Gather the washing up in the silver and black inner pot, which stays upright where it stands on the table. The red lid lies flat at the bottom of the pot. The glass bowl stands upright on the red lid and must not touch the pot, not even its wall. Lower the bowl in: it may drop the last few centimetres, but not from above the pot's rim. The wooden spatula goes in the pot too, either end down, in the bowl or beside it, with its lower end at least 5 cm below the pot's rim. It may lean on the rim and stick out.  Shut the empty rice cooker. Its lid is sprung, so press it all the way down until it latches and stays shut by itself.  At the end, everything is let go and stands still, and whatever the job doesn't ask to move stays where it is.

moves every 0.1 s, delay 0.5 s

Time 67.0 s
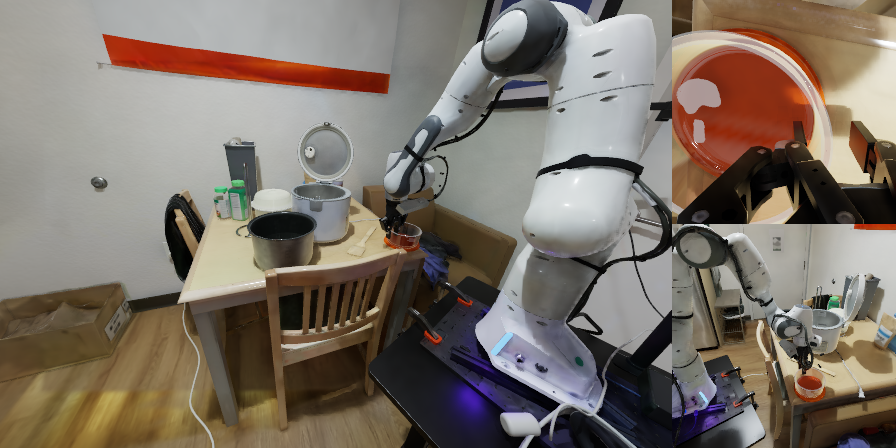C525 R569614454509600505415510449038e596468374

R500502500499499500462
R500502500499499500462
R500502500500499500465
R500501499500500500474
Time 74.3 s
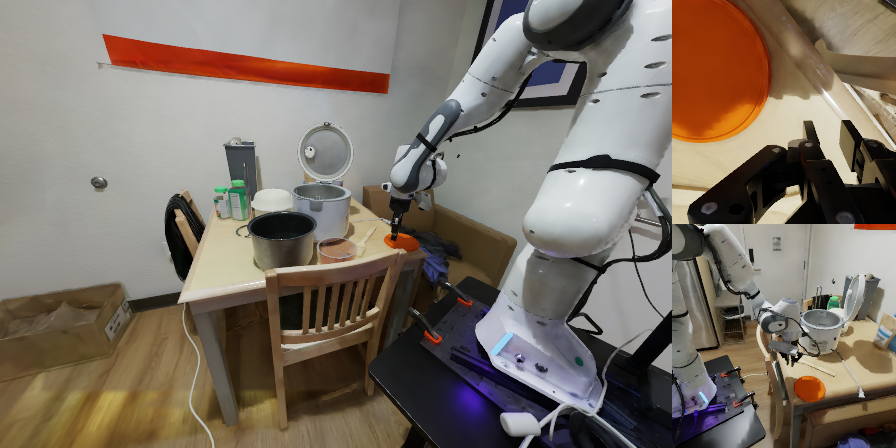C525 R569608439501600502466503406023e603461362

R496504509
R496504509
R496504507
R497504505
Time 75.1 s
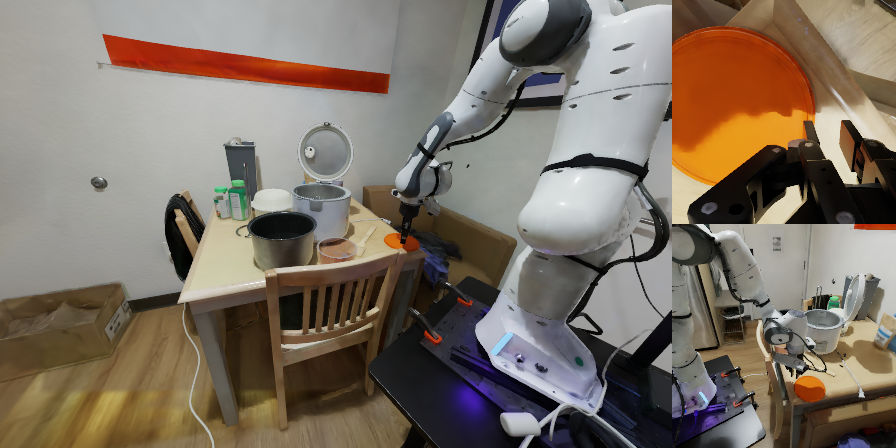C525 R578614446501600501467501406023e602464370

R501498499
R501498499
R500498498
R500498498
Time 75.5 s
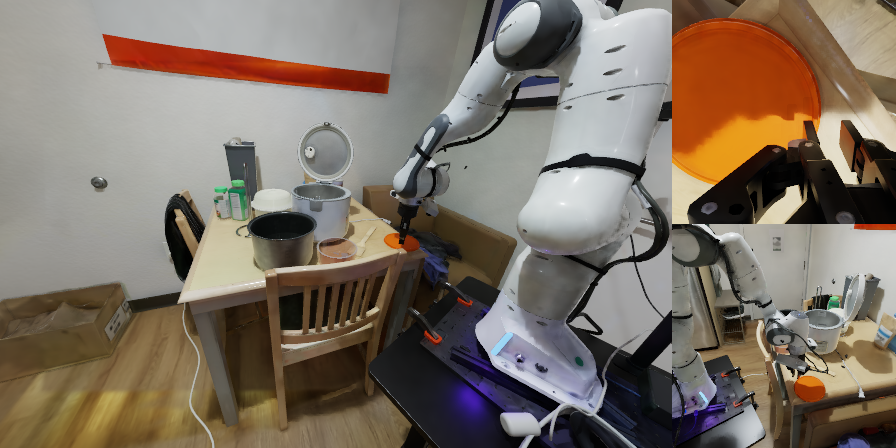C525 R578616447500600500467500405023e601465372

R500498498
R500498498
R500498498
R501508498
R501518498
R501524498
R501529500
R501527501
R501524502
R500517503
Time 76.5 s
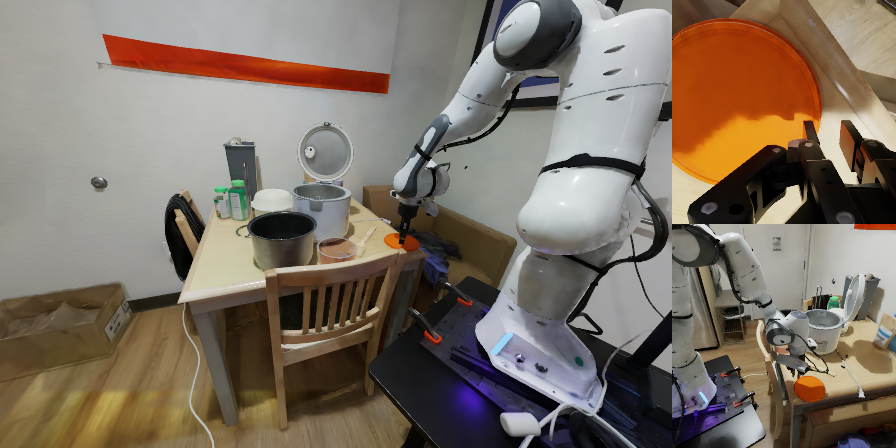C525 R578616447500600500467500405023e601466373

R500511505
R499507505
R499506506
R499506505
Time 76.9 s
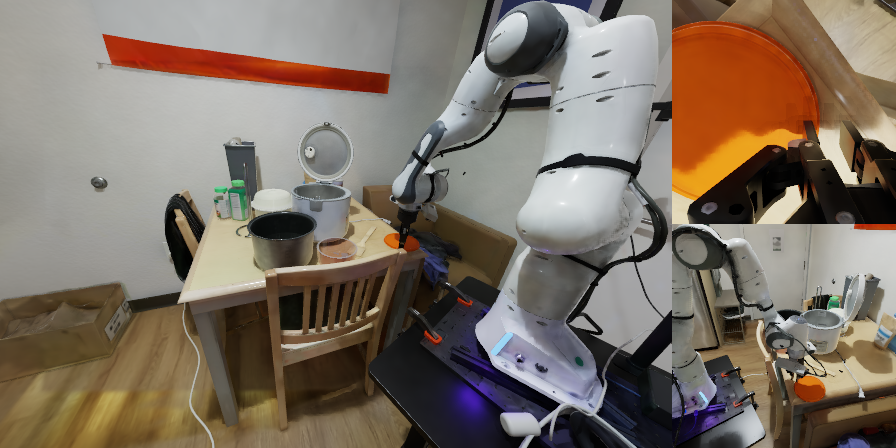C525 R578621446500600499467499406023e600468376

R499506505
R500506504501499500476
R500506503500499500476
R500505501500500500479
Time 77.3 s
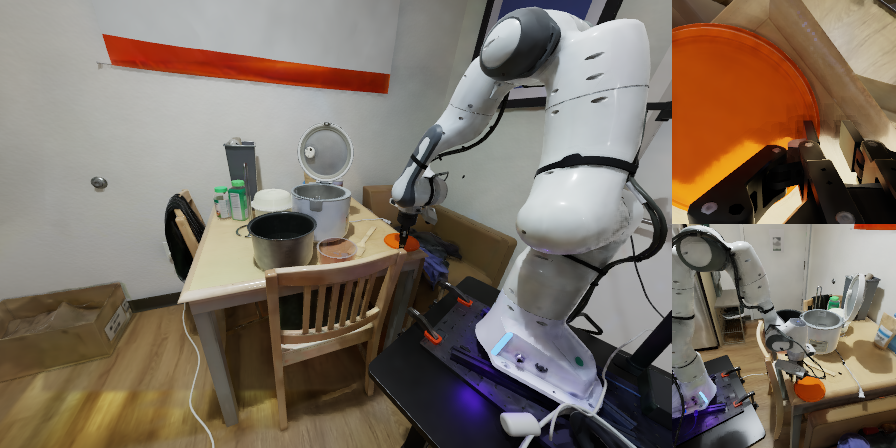C525 R578624446501600499467499406023e599469377

R500505499499500500489
R499505497
R499504497
R499504497
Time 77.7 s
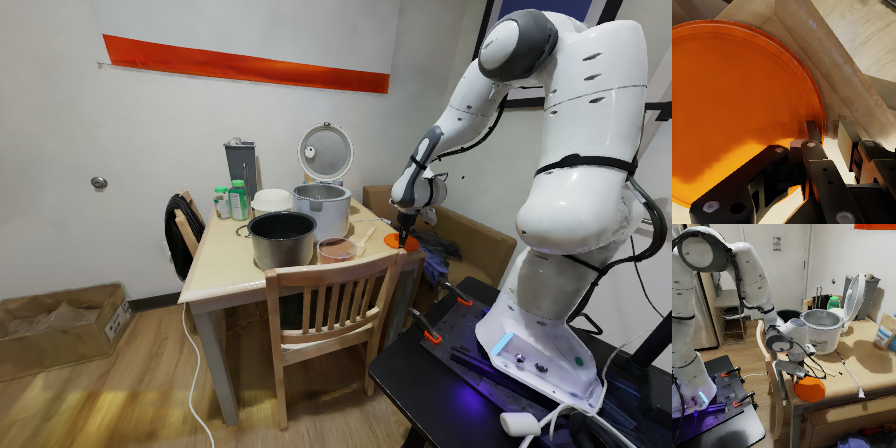C525 R578624447500600500468500405016e599469378

R499504497
R499504497
R499504497
R499504497
R499504497
R499504497
R499504497
R499504497
R499504497
R499504497
R499490496
R499476496
R488458485
R477439473497500500497
R462432457497500501497
R453432443497501501497
R451438433497501500497
R453444429496501500497
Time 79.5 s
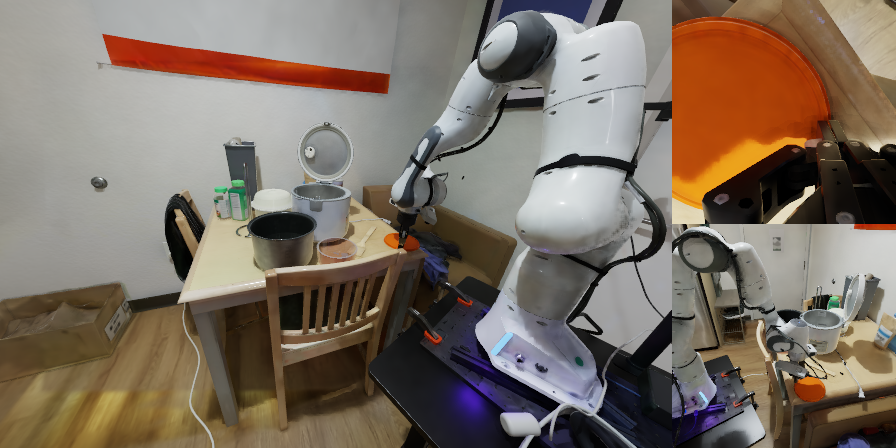C525 R578624448500600500468500405003e599469377

R455447430496502499497
R456448432496502500497
R456449433496503500497
R456450434496503501497
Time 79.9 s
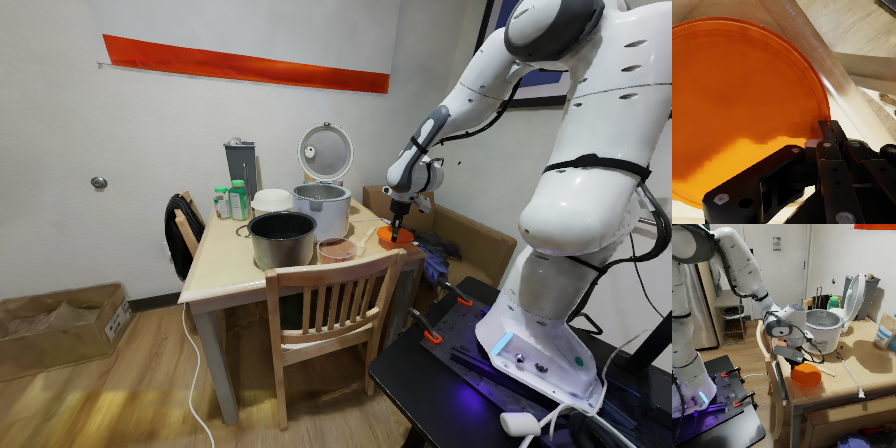C525 R565610439498600497469496405003e601463366

R457450435497503500497
R457451436497503500497
R456450437496503500497
R454450439496503500497
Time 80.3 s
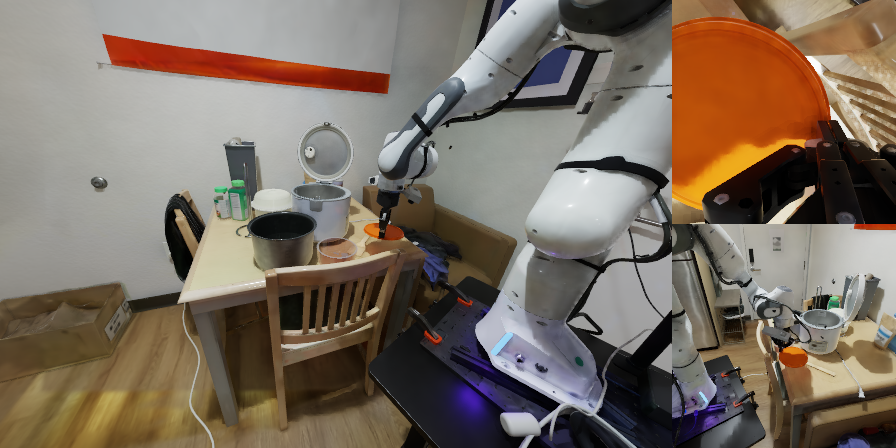C525 R548597421497600492470492405003e605458352

R451451443496503500497
R448452447496503500497
R440458460495503500497
R433463472495503500497
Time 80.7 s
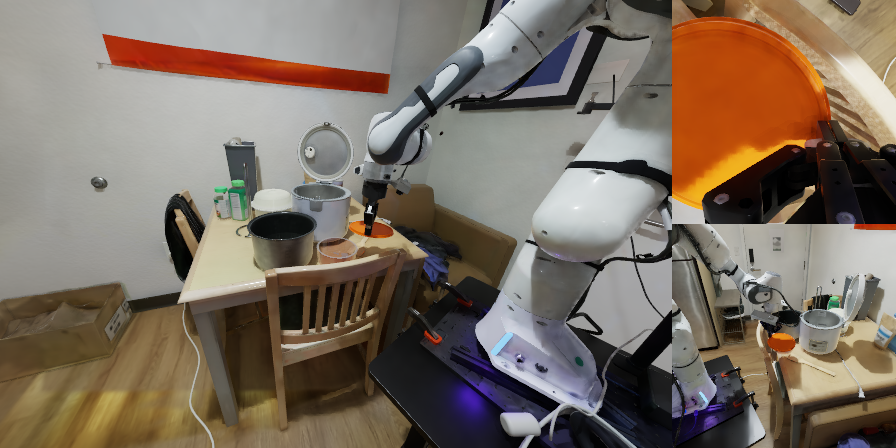C525 R532586403496599489470488405003e608457342

R427476495494502499497
R423487513493502499497
R423499531493502498497
R424506543493503497497
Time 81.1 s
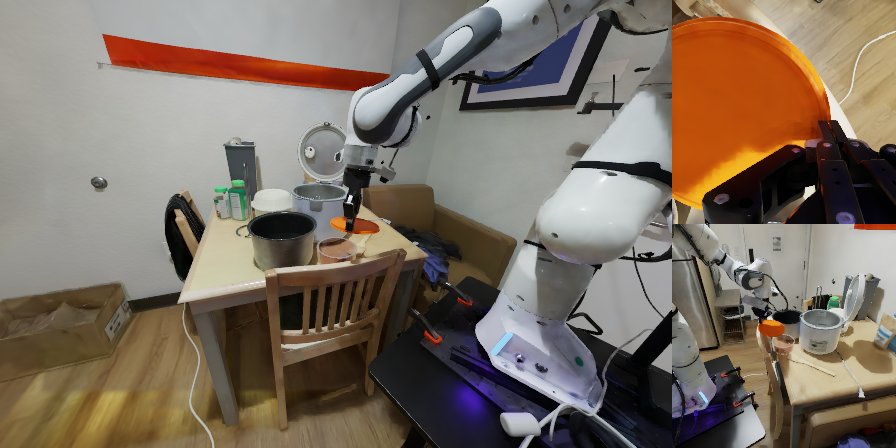C525 R514574386493599485471484406003e609457338

R425509549494502496497
R427509554495502496497
R432507553497502496497
R438505550498502496497
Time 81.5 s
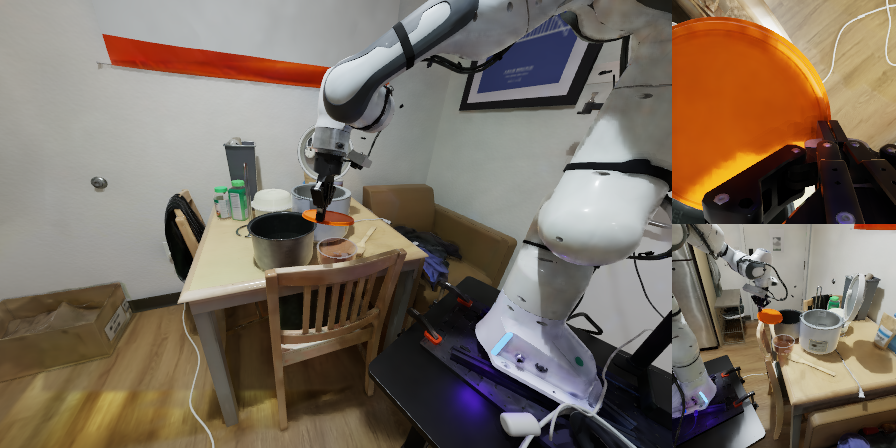C525 R493566382489598481471479407003e600458344

R453501539499501496497
R467498529500501495497
R482495518502501495497
R493492511503501494497
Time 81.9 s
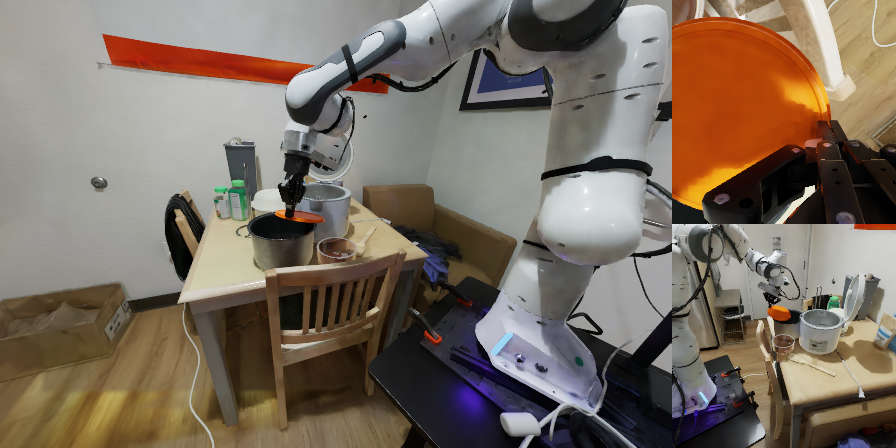C525 R467570395487595473471470409003e580469362

R501490506503501494497
R505490504504502494497
R508490504504502494497
R509491503504502494497
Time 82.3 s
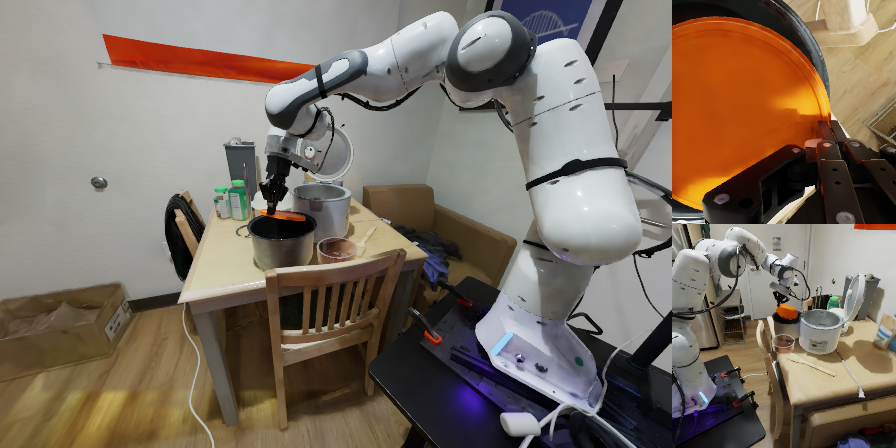C525 R455573403486594469472467410003e569480371

R508492502503501496497
R506494501503501497497
R506496501
R505498500
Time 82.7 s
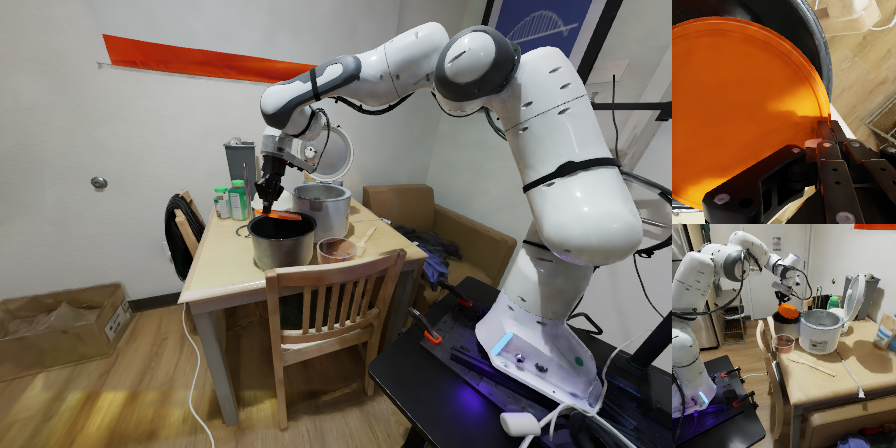C525 R452573405487594469471466410003e566483373

R504499500
R503500499
R503501499
R502502498
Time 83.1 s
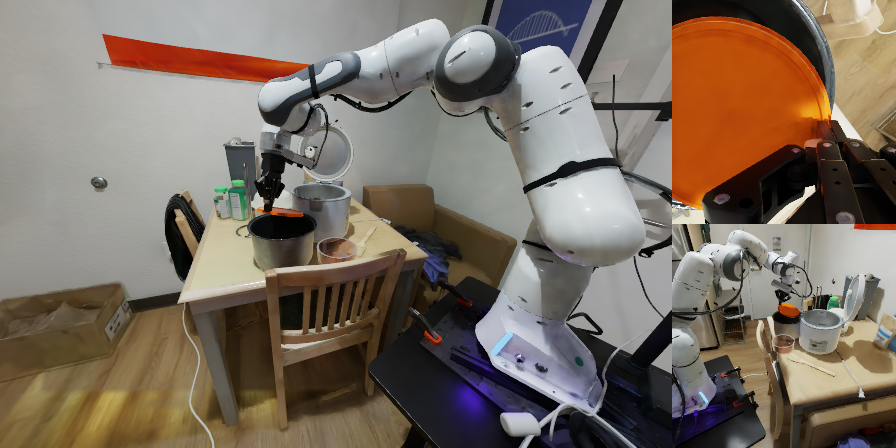C525 R453571405490595472469470410003e565483372

R502501498
hold
hold
hold
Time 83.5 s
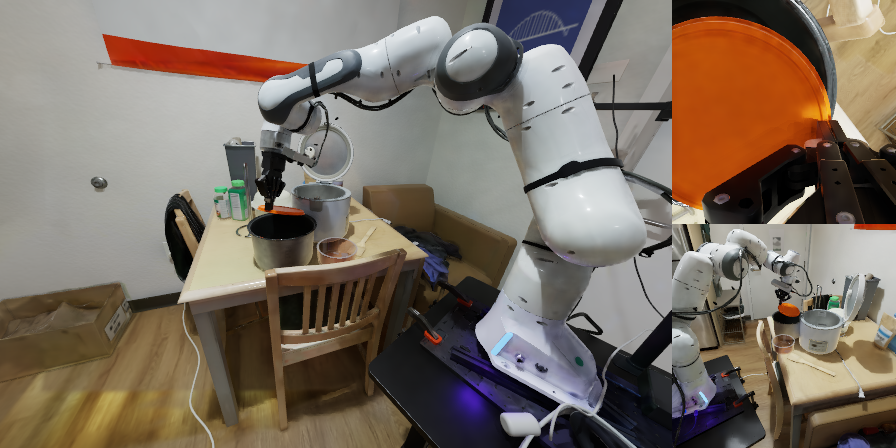C525 R454571406491596473469471410003e566483371

hold
hold
R498501501
R498501501
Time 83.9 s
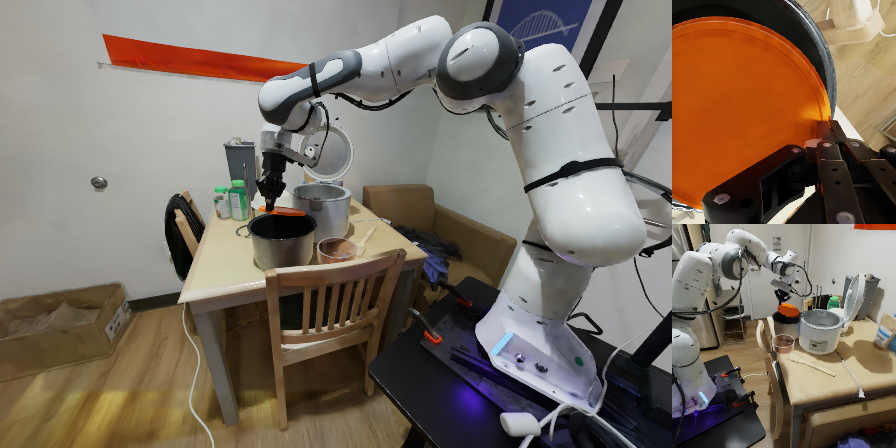C525 R455571405491596473468471410003e566482371

R499514504
R499527506
R500547506
R499562506
R497572504
R496576503
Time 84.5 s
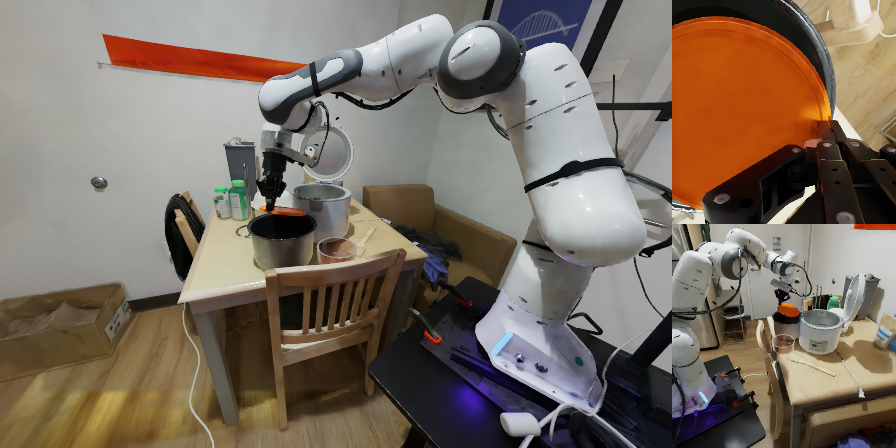C525 R455571405492596473468471410003e566482371

R495569503
R494561503
R494545503
R494532503
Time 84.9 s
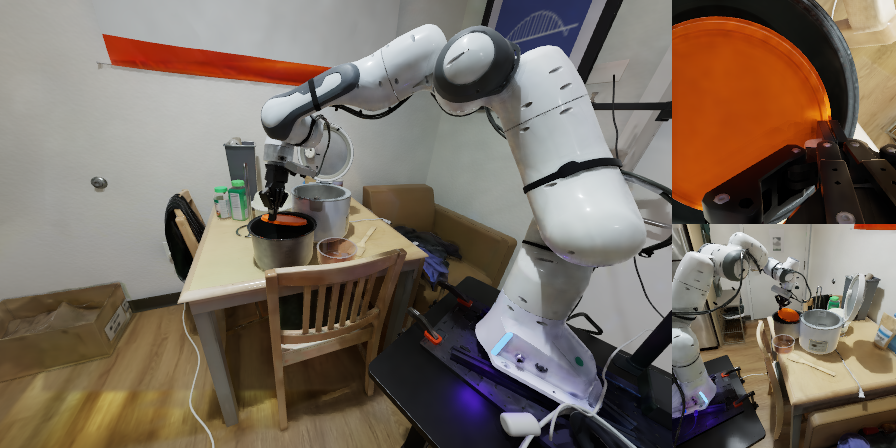C525 R456582406491596473468472410003e565484372

R494522503
R494517503
R494512503
R494509502
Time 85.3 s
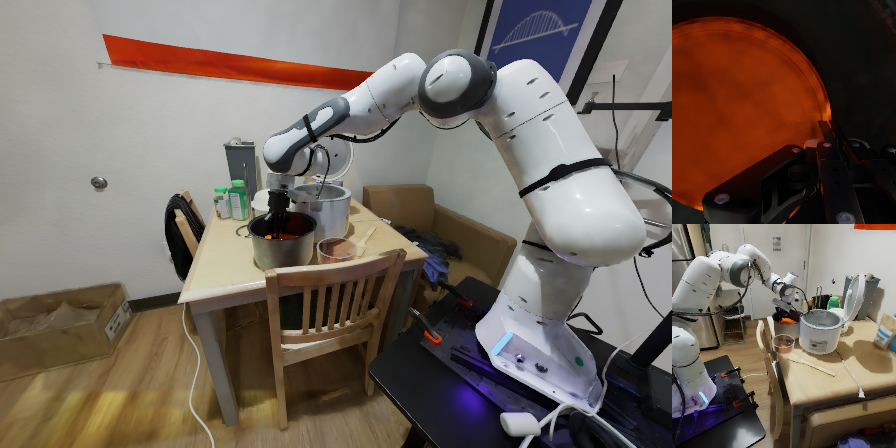C525 R456603406491596472467471410003e561491375

R494507502
R494506502
R494506502
R494506502
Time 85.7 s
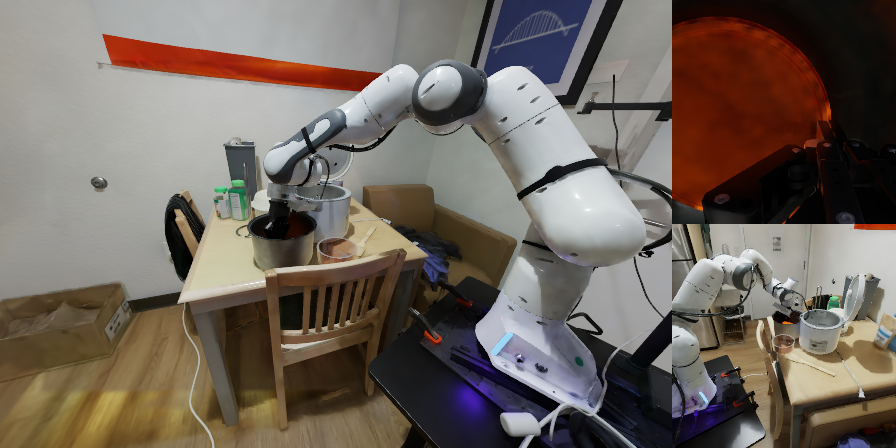C525 R456609406491596472467471410003e559494377

R494506502
R495504502
R496502502500499500514
R497499502500499500511
R498498502500500500510
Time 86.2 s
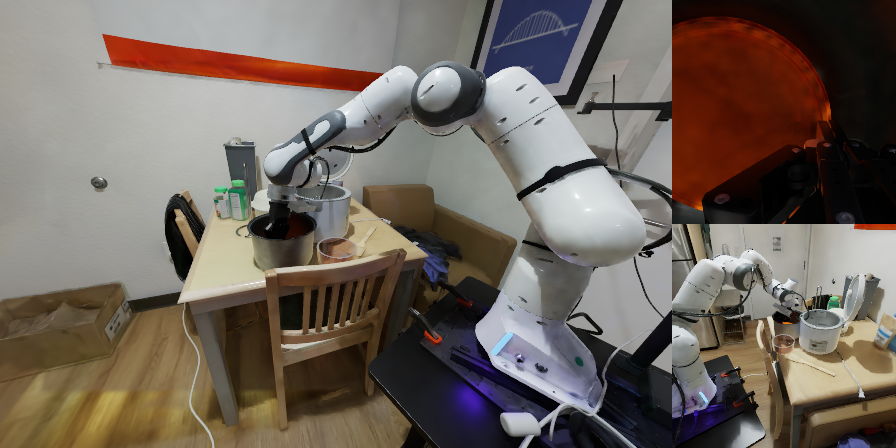C525 R456610406491596472468471410003e559494377

hold
R502499500
R503500499
R503500499
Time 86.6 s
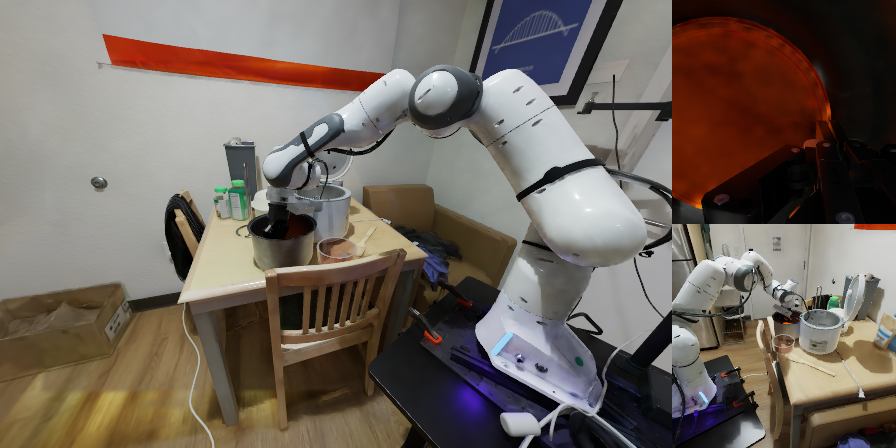C525 R455611407490596473469471409013e558495377

R503500499
R503499499
R502499498
R502499498
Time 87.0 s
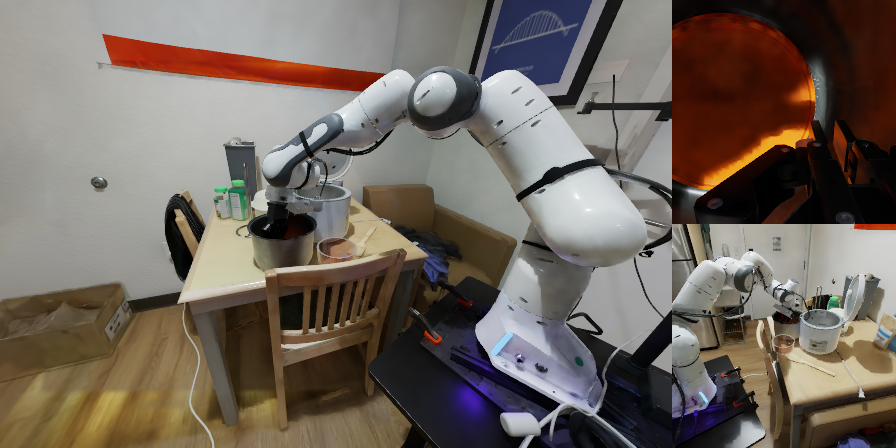C525 R454611407490596473469471409014e558496377

R502499498
R502499499
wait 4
R501485500
R501472500
R501447500
R501427500
R514419498502501500500
R528419496504501499500
R551435493507501497509
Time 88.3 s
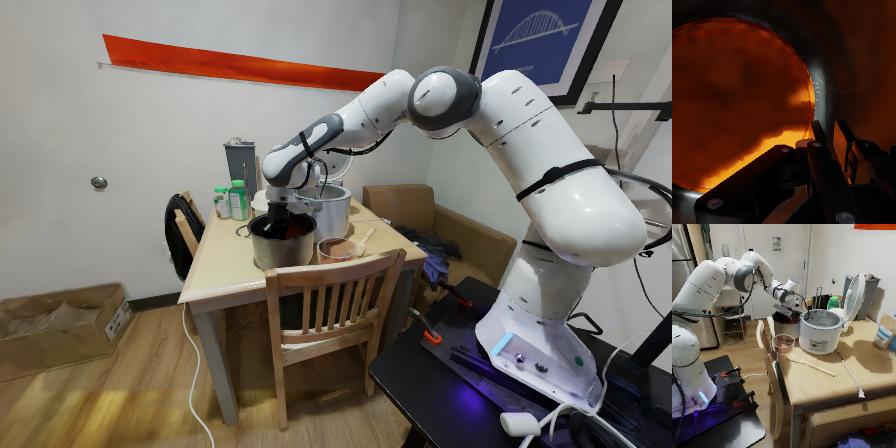C525 R455610407491596472469471409014e558495377

R572451490509501496509
R587467487511501495514
R595476484513501495507
R593500484515501496510
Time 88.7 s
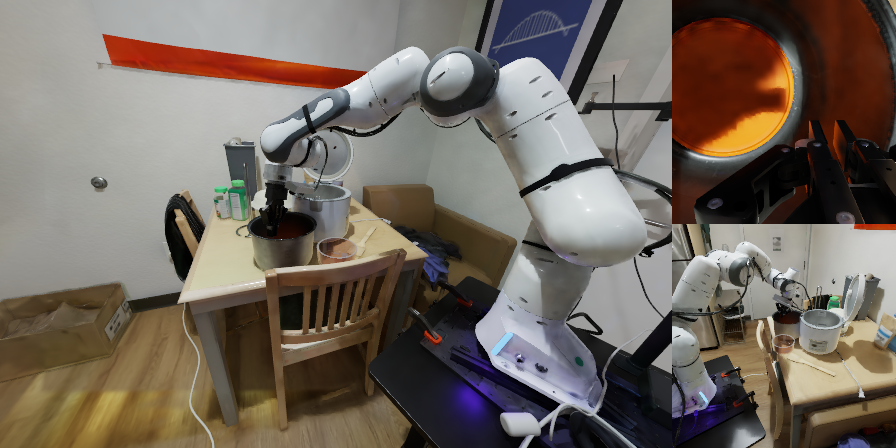C525 R455591407491596473470472409014e563487373

R588521485516501497500
R574547486516501498506
R562565488515501498500
R543570490513501499500
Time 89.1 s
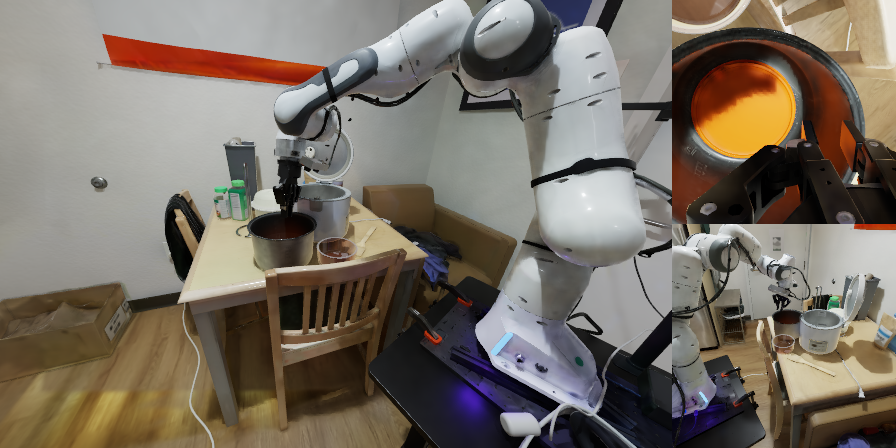C525 R470575406495598481469480407028e575473365

R528569492512500499500
R512552495509500501500
R502539497507500502500
R495522499504500503500
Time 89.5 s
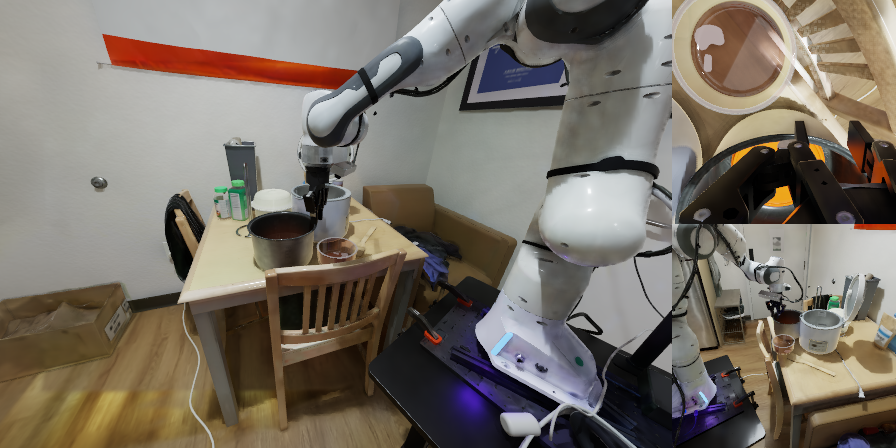C525 R494580404502600495468496405036e588463356

R493511501503500503500
R493504501502500503500
R493501501501500503500
R493501500501500503500
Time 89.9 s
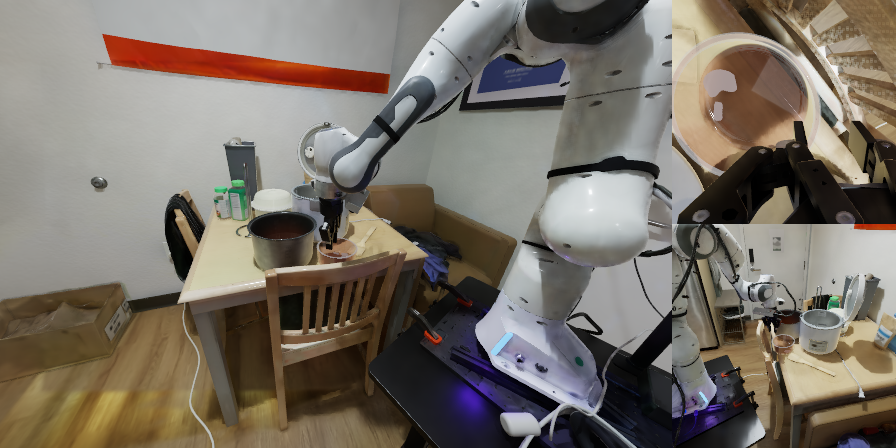C525 R505599402506600506468508405037e587463355

R493501500501500503500
R494501499
R497502499
R499502499
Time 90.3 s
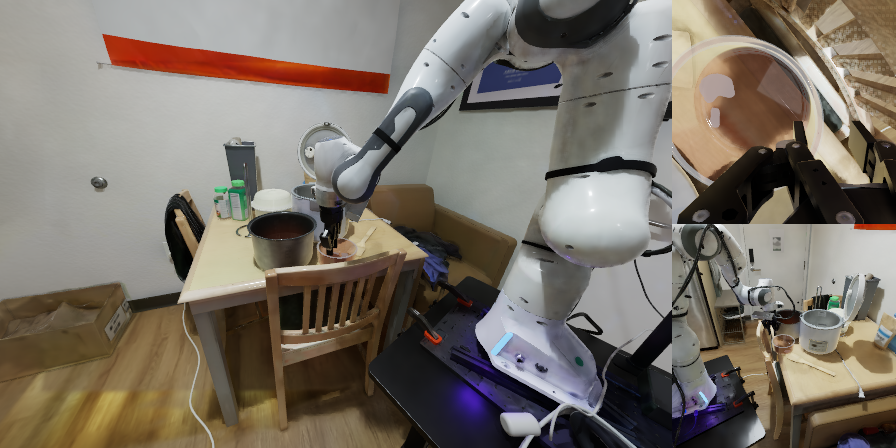C525 R505603402506599508468510406037e585465357

R500502500
hold
hold
hold
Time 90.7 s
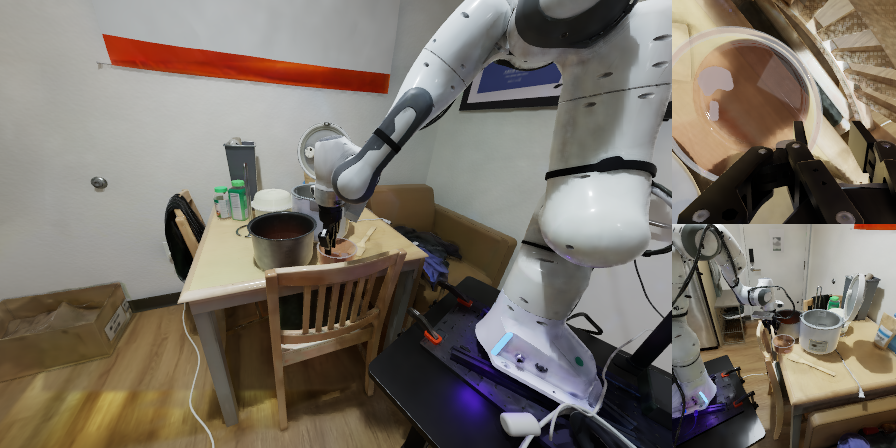C525 R504602402504600509468510406037e585465357

hold
R501509501
R501518502
R501527503
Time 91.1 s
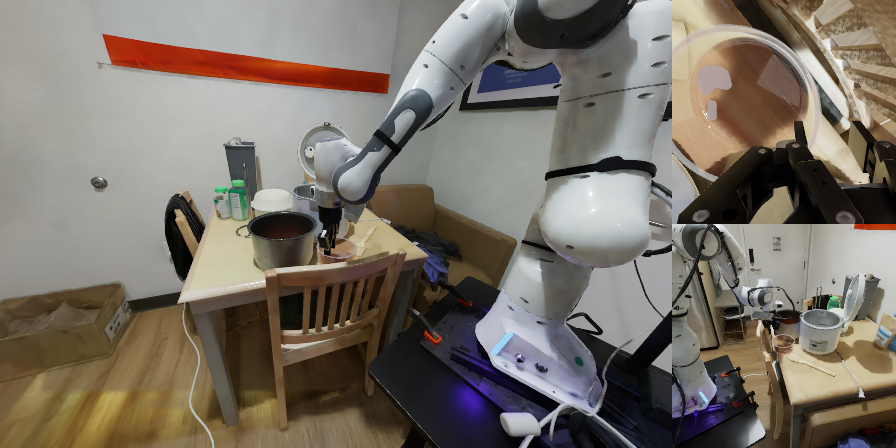C525 R503603402503600509468510406037e584465357

R501533503
R500529503
R499524502
R498513502
R497505502
R496500502
R496498503
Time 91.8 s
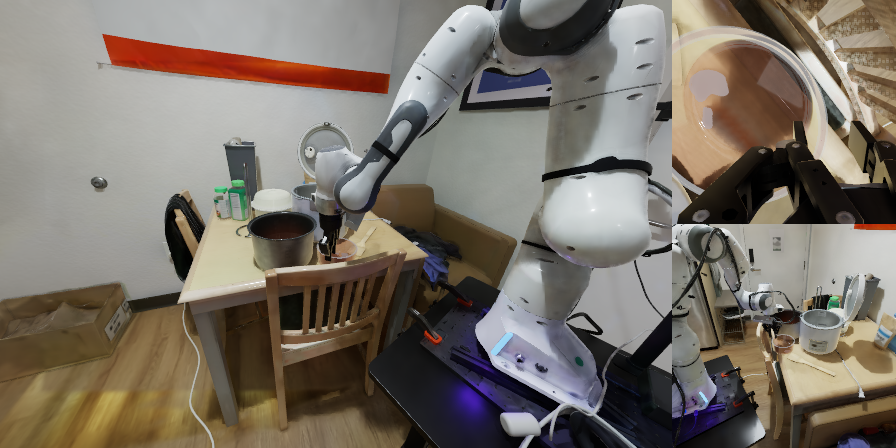C525 R504610403503600509468510406037e582467359

R497498503
R497499503
R499500502
hold
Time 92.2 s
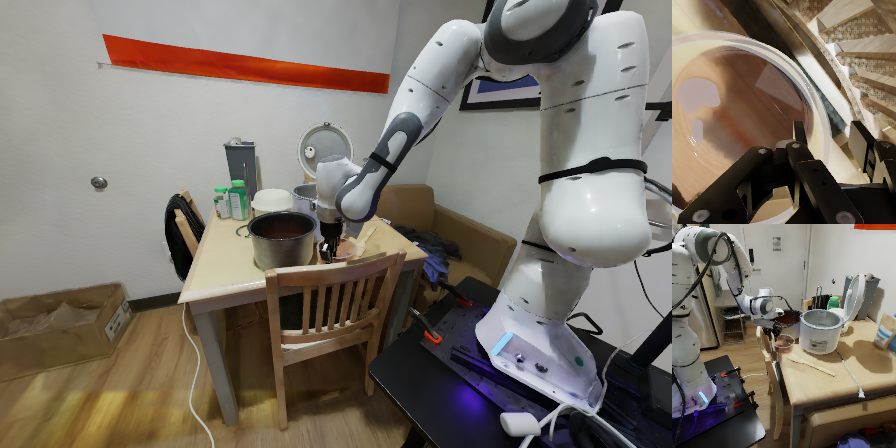C525 R505615402503600509468509406037e579469362

R500502500500500500462
R501502500500500500462
R501502500500500500465
R500501500500500500475
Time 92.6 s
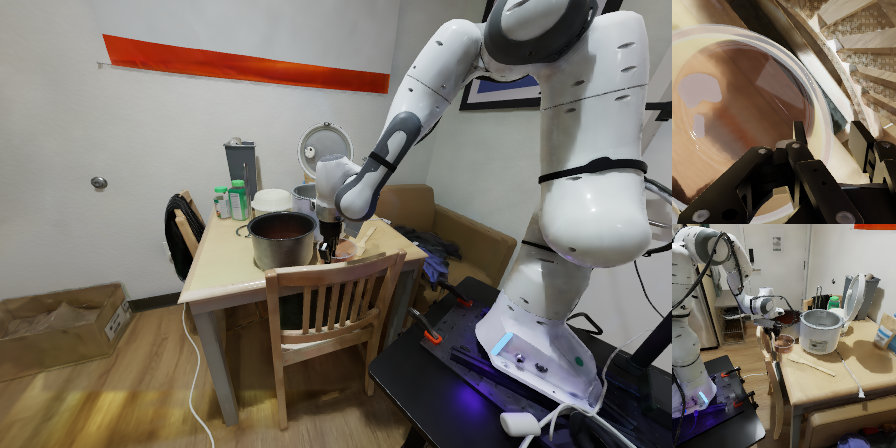C525 R504614403503600509468510406037e579469362

R500500500500500500485
R499500499500500500494
R499500499500500500494
R499500499500500500494
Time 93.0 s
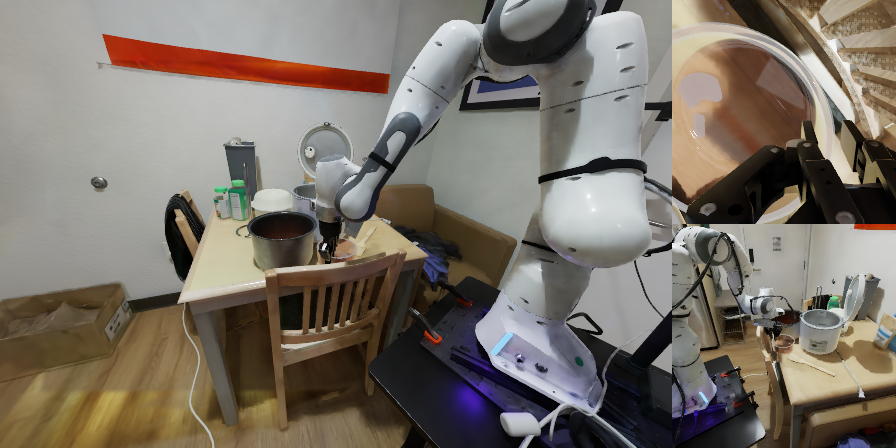C525 R504615403503600509468510406020e578469362

R503488499
R506476499
R515459498
R524443497
R524423490
R521410484498499500494
R515402478
R512400475498498501494
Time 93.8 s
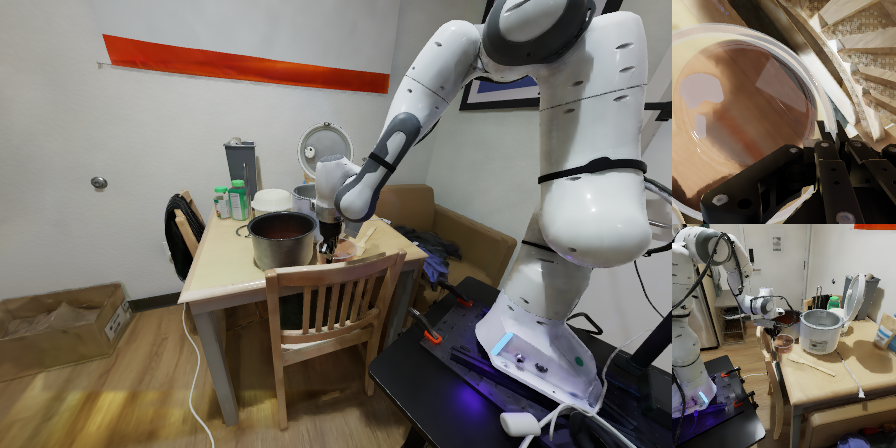C525 R504614403503599510468510406006e581468360

R500405478497498502494
R488410482496498502494
R464432493493498502494
R444453503491498503494
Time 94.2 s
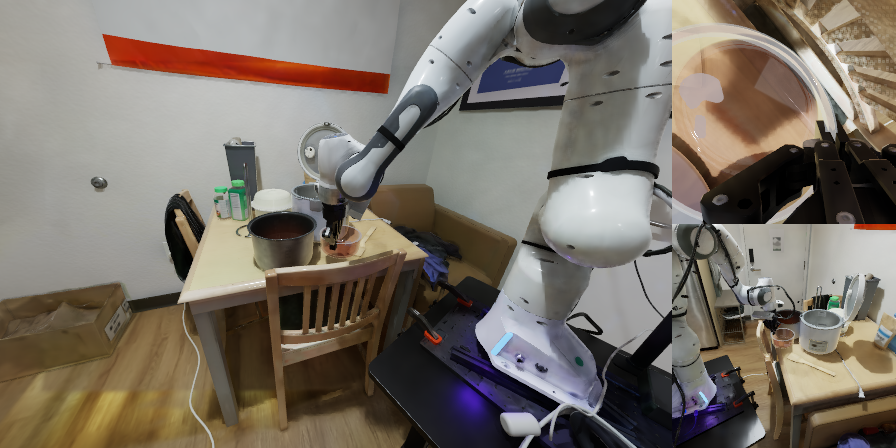C525 R506598403504599509466510406006e589463354

R428476512489497503494
R418492519488497503494
R412501522487497502494
R409503523486497502494
